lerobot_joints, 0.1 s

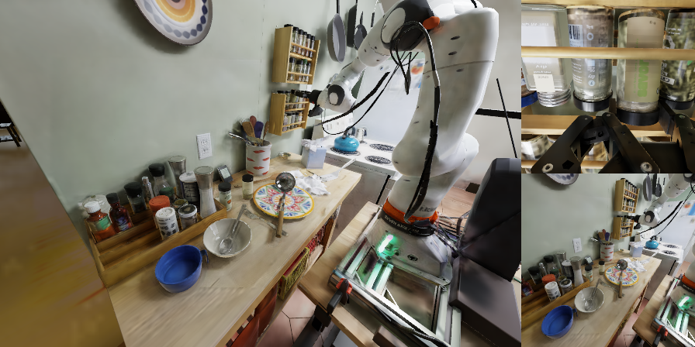R joints -18 11 -17 -114 133 121 -141, 699 -308 436, 98 10 15, -10 99 -1, 50. Camera 7 633 457, 63 -63 -45, -69 -73 5
{"j1.pos": -18.1, "j2.pos": 10.9, "j3.pos": -16.9, "j4.pos": -113.6, "j5.pos": 133.1, "j6.pos": 120.6, "j7.pos": -140.6, "grip.pos": 56}

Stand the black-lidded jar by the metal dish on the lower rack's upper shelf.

{"j1.pos": -17.9, "j2.pos": 10.7, "j3.pos": -17.0, "j4.pos": -113.9, "j5.pos": 133.3, "j6.pos": 120.5, "j7.pos": -140.7, "grip.pos": 11}
